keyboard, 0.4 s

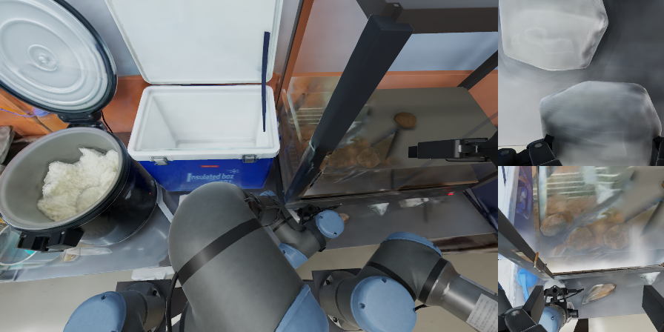R 354 328 208, -4 87 49, 100 4 2, 88. L 243 895 135, 0 100 0, 100 0 7, 68. Camera 942, 2 88 47, 100 -3 0

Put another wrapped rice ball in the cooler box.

L> a3 r14 s3 k1 q2 x10
